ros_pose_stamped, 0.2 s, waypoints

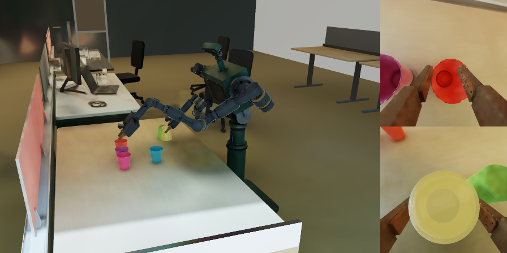R 485 -62 89, 60 -22 -77, -34 -94 0, 61. L 800 33 120, 62 -22 -75, -13 -98 18, 30. Base. Head 12 49. Camera 1089 1968 882, -33 -88 -34, -94 35 0
right_pose: {position: {x: 0.4847, y: -0.0623, z: 0.0886}, orientation: {x: 0.926, y: -0.163, z: 0.336, w: 0.058}}
right_gripper: {position: 0.0612}
left_pose: {position: {x: 0.7996, y: 0.0330, z: 0.1203}, orientation: {x: 0.935, y: -0.030, z: 0.336, w: 0.107}}
left_gripper: {position: 0.0305}
base: {forward: 0.0000, left: 0.0000, turn_left: 0.000}
head: {pan: 0.201, tilt: 0.849}

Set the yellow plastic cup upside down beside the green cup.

right_pose: {position: {x: 0.4849, y: -0.0623, z: 0.0886}, orientation: {x: 0.926, y: -0.163, z: 0.336, w: 0.057}}
right_gripper: {position: 0.0552}
left_pose: {position: {x: 0.8036, y: 0.0391, z: 0.1141}, orientation: {x: 0.936, y: -0.038, z: 0.340, w: 0.085}}
left_gripper: {position: 0.0299}
base: {forward: -0.0002, left: 0.0000, turn_left: 0.000}
head: {pan: 0.200, tilt: 0.847}
